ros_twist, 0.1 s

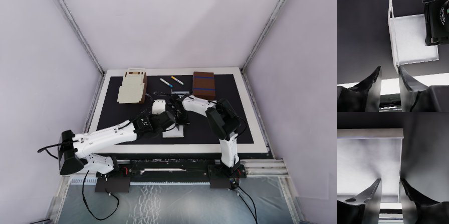R 259 -70 16, -3 1 -100, 2 -100 -1, 25. L 215 53 170, 70 -6 -71, -9 -100 0, 21. Camera -101 -15 855, 49 3 -87, 1 -100 -3

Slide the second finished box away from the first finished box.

right_twist: {linear: {x: 0.000, y: 0.000, z: 0.000}, angular: {x: 0.00, y: 0.00, z: 0.00}}
right_gripper: {position: 0.001}
left_twist: {linear: {x: 0.162, y: 0.184, z: -0.001}, angular: {x: 0.68, y: -0.79, z: -0.49}}
left_gripper: {position: 0.030}
